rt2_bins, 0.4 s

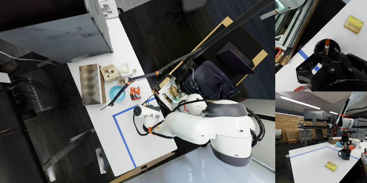R 162 242 124, -40 -18 -90, -39 92 -1, 33. Camera 377 223 1081, 3 -2 -100, -70 -71 0

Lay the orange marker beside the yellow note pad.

0 119 124 109 128 128 129 159
